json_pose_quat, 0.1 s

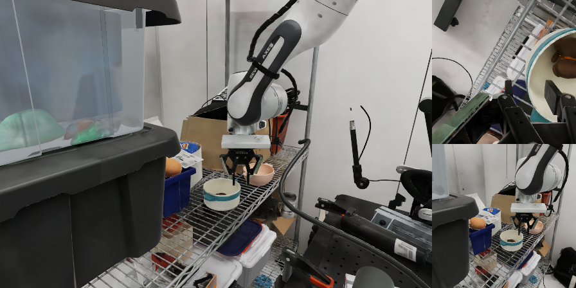R 606 -72 78, -2 0 -100, 81 59 -2, 41. Camera 185 579 453, 60 -74 -30, -78 -63 0
{"arm": {"position": [0.606, -0.072, 0.078], "rotation": [0.007, -0.452, -0.892, 0.005], "gripper": 0.041}}

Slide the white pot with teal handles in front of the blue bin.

{"arm": {"position": [0.606, -0.067, 0.057], "rotation": [0.001, -0.452, -0.892, 0.002]}}
